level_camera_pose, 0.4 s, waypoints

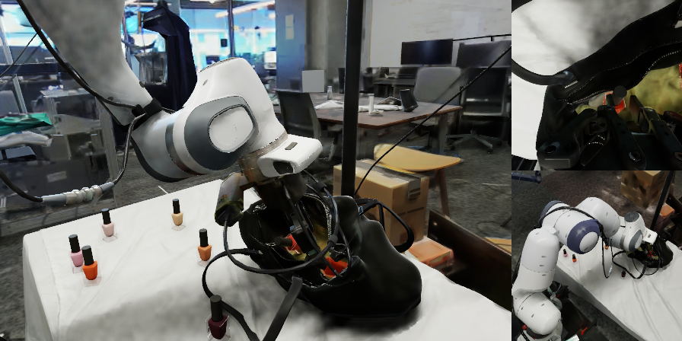R 89 325 537, 41 91 0, -1 0 100, 27. Camera 421, -1 31 95, 100 4 0
R522581384541591500499500600027

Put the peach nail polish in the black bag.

R497571390517598494465512593050
